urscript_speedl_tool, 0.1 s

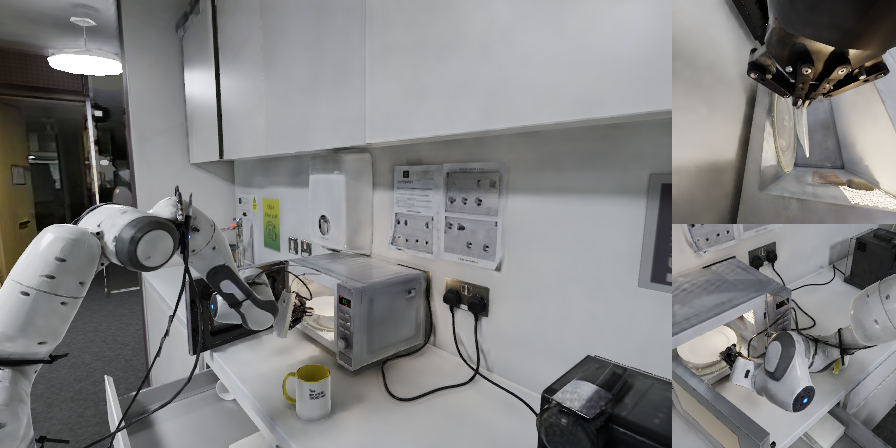R -88 458 1184, 74 29 61, 22 -96 18, 4. Camera 561, 0 13 99, 100 0 0

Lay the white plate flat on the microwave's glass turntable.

speedl(in_tool([0.003, 0.002, 0.048, 0.10, 0.00, -0.01]), a=5)
rq_move(254)
